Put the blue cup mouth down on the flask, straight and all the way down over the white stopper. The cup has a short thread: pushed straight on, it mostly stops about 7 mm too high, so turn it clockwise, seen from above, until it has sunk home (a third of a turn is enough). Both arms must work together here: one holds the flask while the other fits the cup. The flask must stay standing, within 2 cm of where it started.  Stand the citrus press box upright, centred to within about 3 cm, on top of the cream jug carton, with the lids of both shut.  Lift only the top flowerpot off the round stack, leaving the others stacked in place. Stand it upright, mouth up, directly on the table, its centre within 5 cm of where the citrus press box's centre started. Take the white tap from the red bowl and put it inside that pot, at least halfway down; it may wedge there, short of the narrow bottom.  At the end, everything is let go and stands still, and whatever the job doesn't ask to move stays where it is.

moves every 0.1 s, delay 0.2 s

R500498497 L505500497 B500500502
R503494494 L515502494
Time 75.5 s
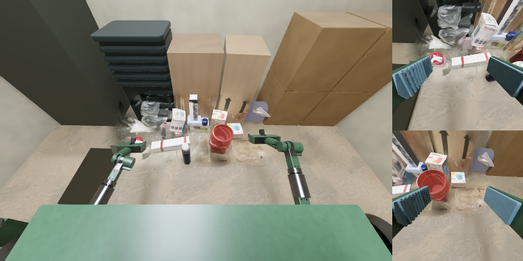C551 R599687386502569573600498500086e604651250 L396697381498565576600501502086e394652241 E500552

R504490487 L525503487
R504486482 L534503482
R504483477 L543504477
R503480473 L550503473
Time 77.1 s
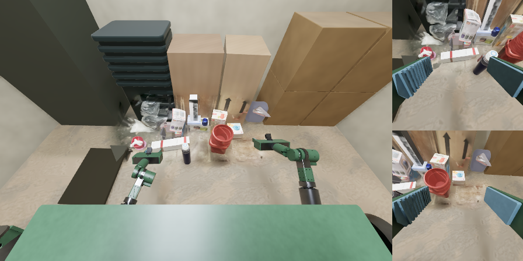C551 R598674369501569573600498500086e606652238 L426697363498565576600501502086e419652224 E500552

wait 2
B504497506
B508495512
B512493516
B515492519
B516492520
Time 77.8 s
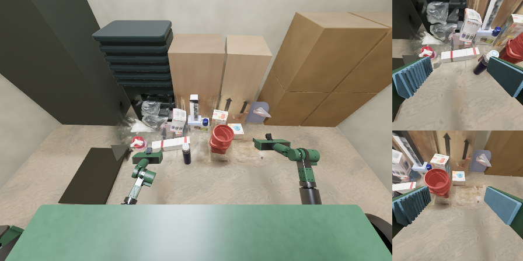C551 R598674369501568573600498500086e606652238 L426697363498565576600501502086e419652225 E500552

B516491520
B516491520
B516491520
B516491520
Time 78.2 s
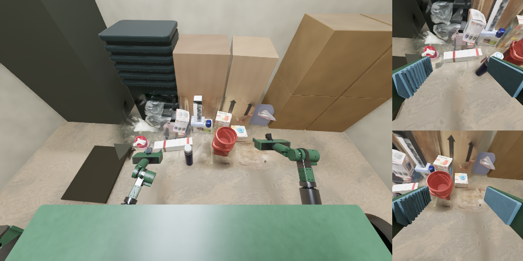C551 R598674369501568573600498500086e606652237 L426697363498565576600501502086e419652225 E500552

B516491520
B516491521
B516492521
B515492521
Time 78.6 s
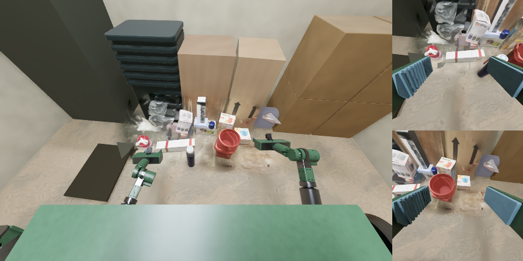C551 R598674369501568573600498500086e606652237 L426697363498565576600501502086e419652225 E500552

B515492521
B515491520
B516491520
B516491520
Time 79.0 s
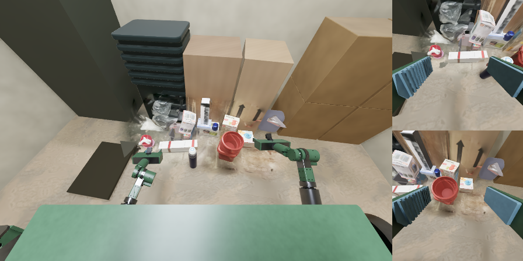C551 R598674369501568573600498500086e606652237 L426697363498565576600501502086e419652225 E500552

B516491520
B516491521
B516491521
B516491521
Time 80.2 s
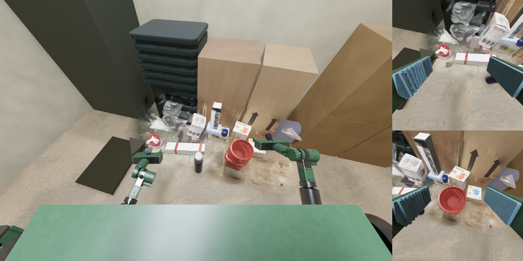C551 R598674369501568573600498500086e606652237 L426697363498565576600501502086e419652225 E500552

B515491520
B515491520
B515491520
B516491520
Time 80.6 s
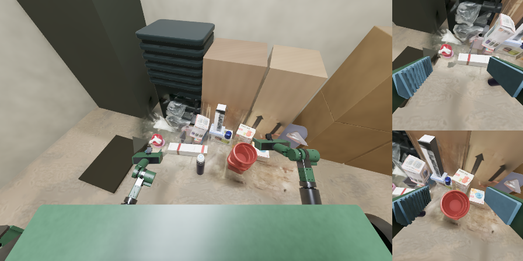C551 R598674369501568573600498500086e606652237 L426697363498565576600501502086e419652225 E500552

B516491521
B516491521
B516491521
B515491520
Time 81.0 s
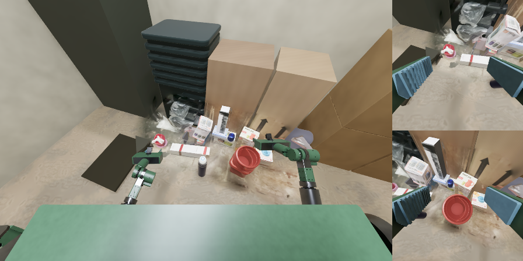C551 R598674369501568573600498500086e606652237 L426697363498565576600501502086e419652225 E500552

B515491520
B515491520
B516491520
B516491521
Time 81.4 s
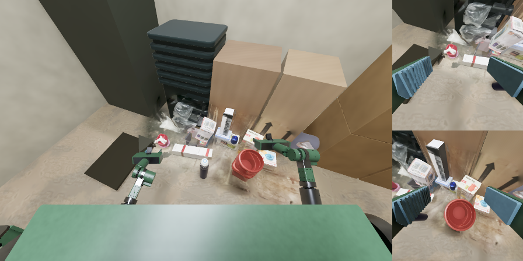C551 R598674369501568573600498500086e606652238 L426697363498565576600501502086e419652225 E500552

B516491521
B516492521
B515492520
B515491520
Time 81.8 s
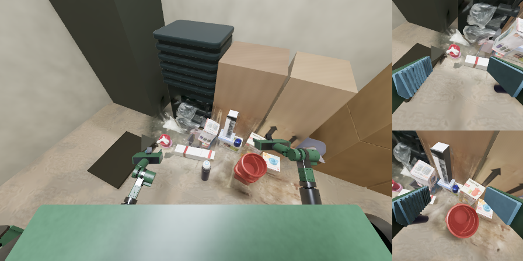C551 R598674369501568573600498500086e606652237 L426697363498565576600501502086e419652225 E500552

B515491520
B515491521
B516491521
B516491521
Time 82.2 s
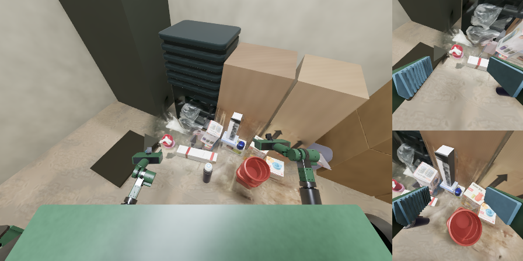C551 R598674369501568573600498500086e606652237 L426697363498565576600501502086e419652225 E500552

B516491520
B515491520
B515491520
B515491521
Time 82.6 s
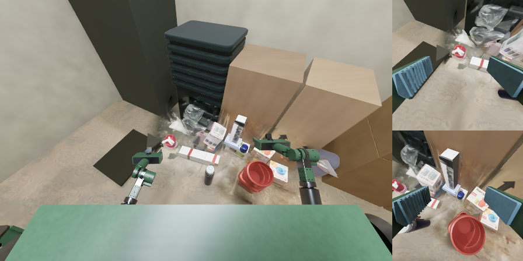C551 R598674369501568573600498500086e606652237 L426697363498565576600501502086e419652225 E500552

B515491521
B516491521
B516491520
B516491520
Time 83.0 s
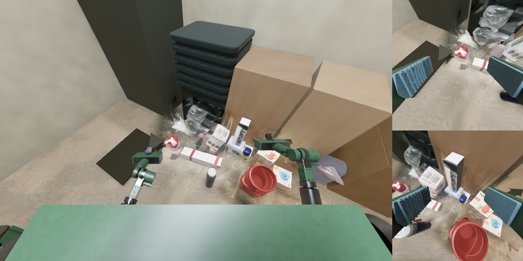C551 R598674369501568573600498500086e606652237 L426697363498565576600501502086e419652225 E500552

B515492520
B515492520
B515492521
B516492521
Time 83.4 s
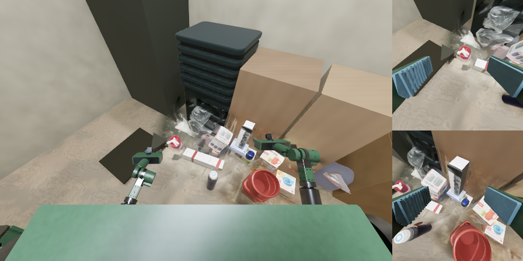C551 R598674369501568573600498500086e606652238 L426697363498565576600501502086e419652225 E500552

B516492521
B517492521
B512495515
B508497509
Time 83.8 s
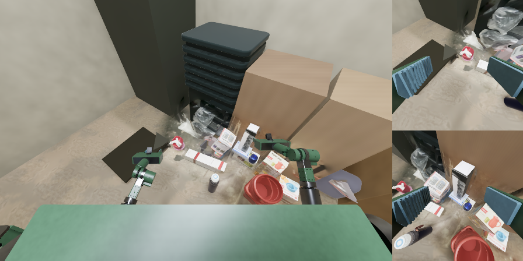C551 R598674369501568573600498500086e606652237 L426697363498565576600501502086e418652225 E500552

hold
hold
hold
hold
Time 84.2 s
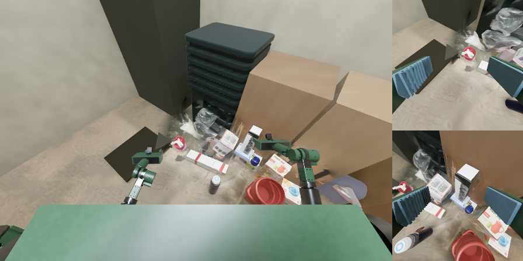C551 R598674369501568573600498500086e606652237 L426697363498565576600501502086e419652225 E500552

hold
R500507500e500507500 L500507500e500507500
R500514500e500514500 L500514500e500514499
R500517500e500517500 L500518500e500517500
R500518500e500518500 L500518500e500518500
R500518500e500518500 L500517500e500518500
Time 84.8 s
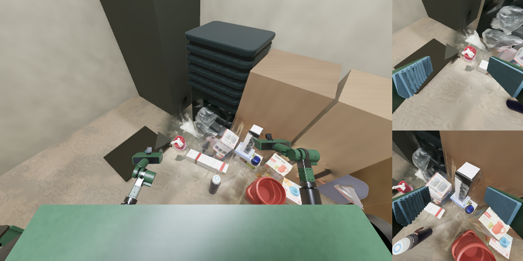C551 R598674369501568573600498500086e606652237 L426697363498565576600501502086e419652225 E500552

R500517500e500517500 L500517500e500517500
R500517500e500517500 L500517499e500517499
R500517500e500517500 L500517500e500517500
R500517500e500517500 L500518500e500517500
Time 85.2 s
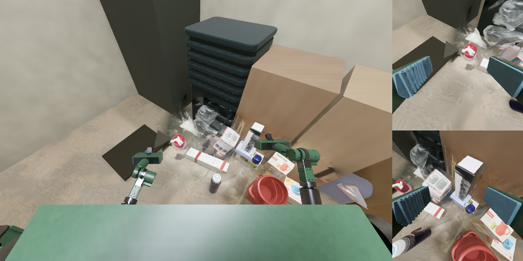C551 R598674369501568573600498500086e606652237 L426698363498565576600501502086e419652225 E500552

R500518500e500518500 L500517500e500518500
R500518500e500518500 L500517500e500518500
R500517500e500517500 L500518500e500517500
R500517500e500517500 L500518500e500517500
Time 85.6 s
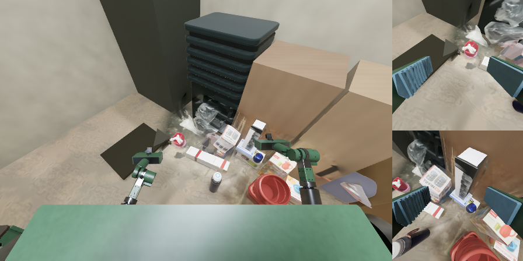C551 R598674369501568573600498500086e606652237 L426697363498565576600501502086e419651225 E500552

R500517500e500517500 L500517500e500517500
R500518500e500518499 L500517500e500517500
R500518500e500518500 L500517500e500518500
R500517500e500518500 L500518500e500518500
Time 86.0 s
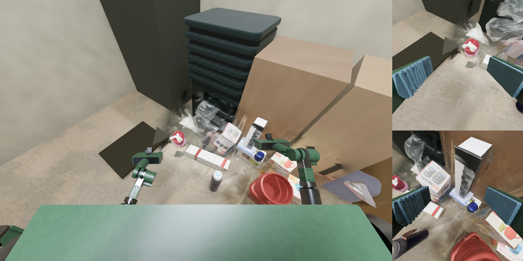C551 R598674369501568573600498500086e606652237 L426697363498565576600501502086e419652225 E500552

R500517500e500517500 L500518500e500517500
R500517500e500517500 L500517500e500517500
R500517500e500517500 L500517500e500517500
R500518500e500517500 L500517500e500517500
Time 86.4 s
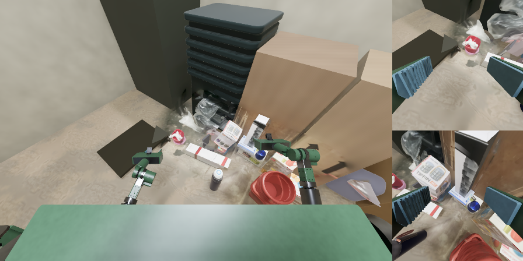C551 R598674369501568573600498500086e606652237 L426697363498565576600501502086e419652225 E500552

R500518500e500518500 L500518500e500518500
R500517500e500518500 L500518500e500518500
R500517500e500517500 L500517500e500517500
R500517500e500517499 L500517500e500517500
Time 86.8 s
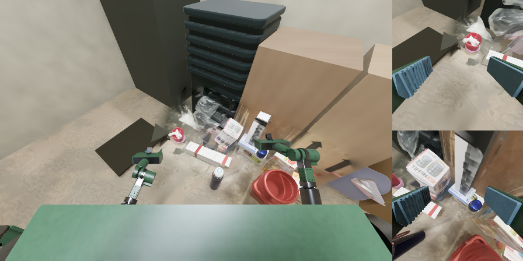C551 R598674369501568573600498500086e606652237 L426697363498565576600501502086e419651225 E500552

R500517500e500517500 L500517500e500517500
R500518500e500518500 L501518500e500518500
R500518500e500518500 L500518500e500518500
R500517500e500517500 L500517500e500517500
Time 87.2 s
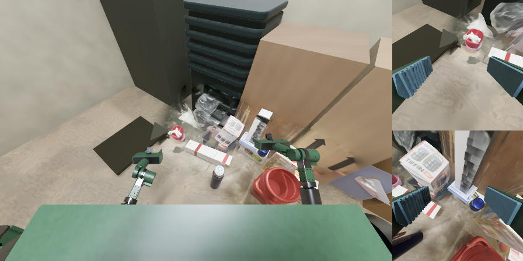C551 R598674369501568573600498500086e606652237 L426697363498565576600502502086e419651225 E500552

R500517500e500517500 L500517500e500517500
R500517500e500517500 L500517500e500517500
R500517500e500517500 L500517500e500517500
R500518500e500518500 L500517500e500518500
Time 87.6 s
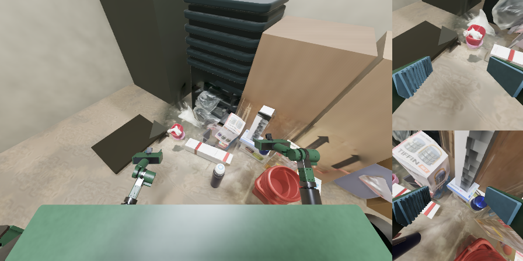C551 R598674369501568573600498500086e606652237 L426697363498565576600502502086e419652225 E500552

R500518500e500518500 L500518500e500518500
R500517500e500517500 L500518500e500517500
R500517500e500517500 L500517500e500517500
R500517500e500517500 L500517500e500517500
